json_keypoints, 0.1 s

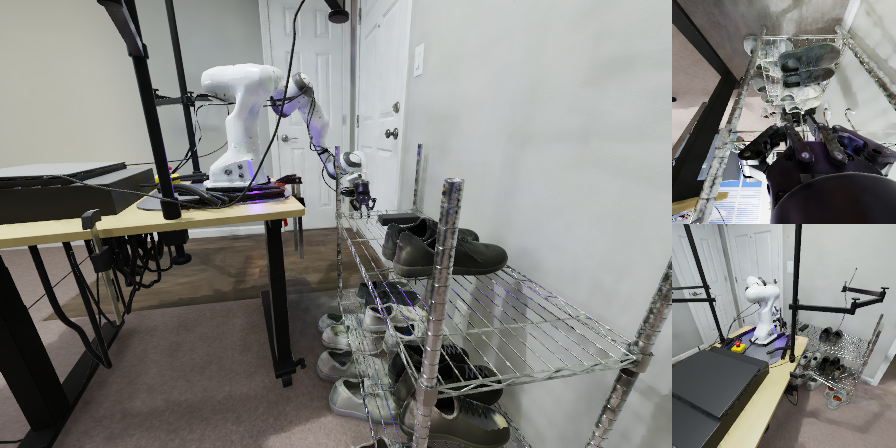R 522 43 -163, -16 -59 -79, 97 -24 -2, 31. Camera -47 -1039 217, 34 88 -33, 93 -36 -1
{"arm": {"points": [540.8, 114.3, -68.3, 496.6, 49.1, -162.4, 546.6, 36.7, -163.2]}}

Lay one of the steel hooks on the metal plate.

{"arm": {"points": [545.8, 108.1, -86.0, 503.9, 42.0, -180.6, 554.9, 30.4, -180.6]}}
